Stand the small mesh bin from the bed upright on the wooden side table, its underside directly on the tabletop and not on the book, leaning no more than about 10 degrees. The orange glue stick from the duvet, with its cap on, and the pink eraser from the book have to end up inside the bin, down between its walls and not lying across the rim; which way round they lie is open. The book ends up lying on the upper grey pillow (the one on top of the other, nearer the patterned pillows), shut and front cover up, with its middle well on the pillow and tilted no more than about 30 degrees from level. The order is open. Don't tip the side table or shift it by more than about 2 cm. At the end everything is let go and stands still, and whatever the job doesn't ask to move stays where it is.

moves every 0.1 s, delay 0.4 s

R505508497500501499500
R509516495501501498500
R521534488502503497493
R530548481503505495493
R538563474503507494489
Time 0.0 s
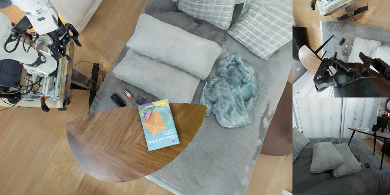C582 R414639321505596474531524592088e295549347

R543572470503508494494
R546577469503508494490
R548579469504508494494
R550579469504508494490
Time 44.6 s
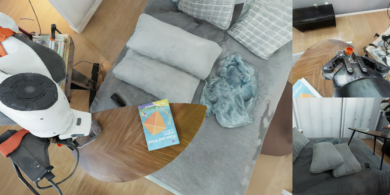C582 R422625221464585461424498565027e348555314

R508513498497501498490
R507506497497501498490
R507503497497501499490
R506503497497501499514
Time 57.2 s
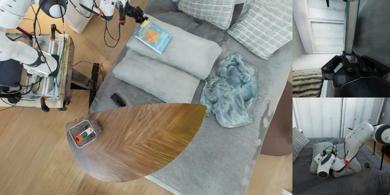C582 R506701420587509451492600503030e384618386

R504492503498500497490
R502495501
R500498500
hold
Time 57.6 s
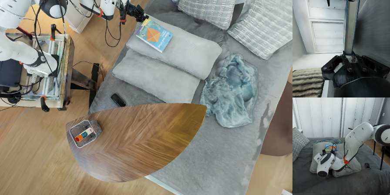C582 R507698421587507452494600503030e384618386

hold
hold
hold
hold
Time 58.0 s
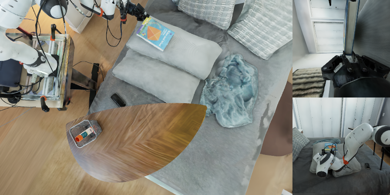C582 R508697422588504452496600502030e383620387

hold
hold
hold
R500503499
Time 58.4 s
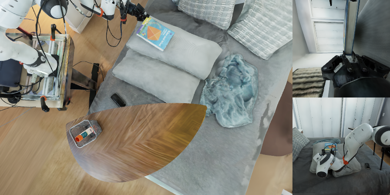C582 R508697421588504452496600501030e383620387

R500506499
R500507499
R500510499
R500512499
R501511500
R501511500
R502511501
R502510501
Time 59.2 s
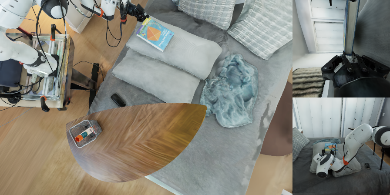C582 R508698421588504452496600501030e383621387

R502511502
R501511502
R501510502
R502511503
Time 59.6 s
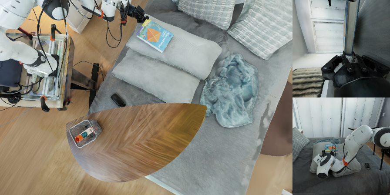C582 R508701421587505451495600501030e383623387

R502511503
R502511502
R501514502
R501516502
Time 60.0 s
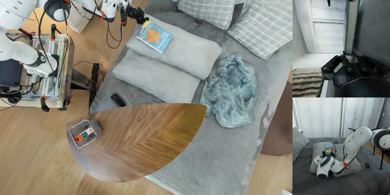C582 R508703420587505451495600501030e383625388

R501517502
R501519502
R500500500500500500490
hold
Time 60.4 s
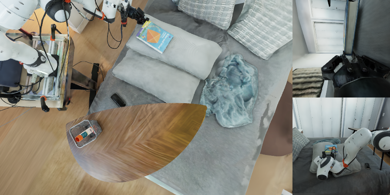C582 R508704421587503451496600500030e383627388

hold
hold
R500500500500500500522
R499501500500500500522
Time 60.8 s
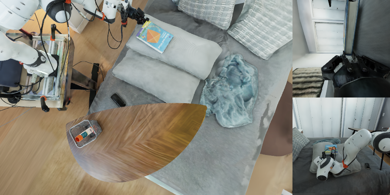C582 R508704421587502451497600499030e383628388

R500501500500500500522
R499506500502500501513
R490511504503500503500
R482514508503500503500
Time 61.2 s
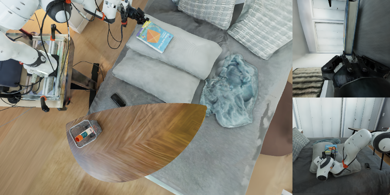C582 R508703421587501451498600498038e383628388

R470512515503500503500
R459509519503500503500
R450492521504501502500
R446476522504502502500
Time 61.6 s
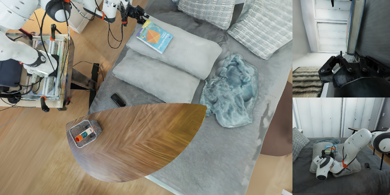C582 R508701422587499451499600497051e382627390

R449463518504502502500
R453456514504502502500
R462463506504501502500
R469473500504501503500
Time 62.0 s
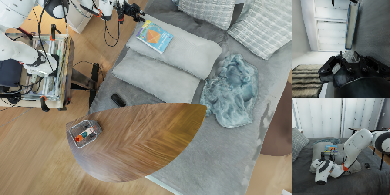C582 R498700430588499452499600496051e379623393

R478488494503501503500
R484498491503501503500
R488505490503501502500
R490508491503502502500
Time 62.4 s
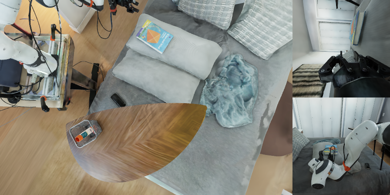C582 R488687437588499452499600497051e375612395

R491508492504502501500
R492507492504502501500
R493505494504502501500
R495503496503501501500
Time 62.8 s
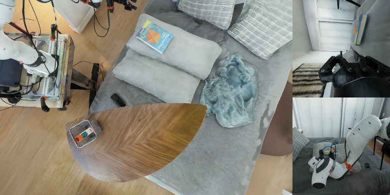C582 R486685436588500452498600496051e374607395

R498500498
hold
hold
hold
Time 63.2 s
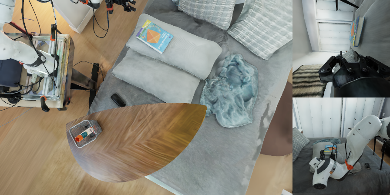C582 R484686434587502451498600499051e374606394

R500502501
R500502501
R501502501
R501501501
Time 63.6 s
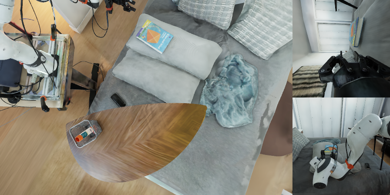C582 R484686434587502451497600500051e374605394

hold
hold
hold
hold
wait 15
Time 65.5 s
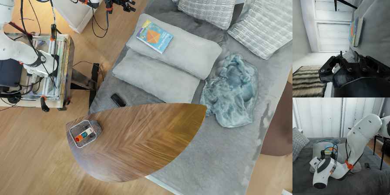C582 R484686434587502451497600500051e374605394

done
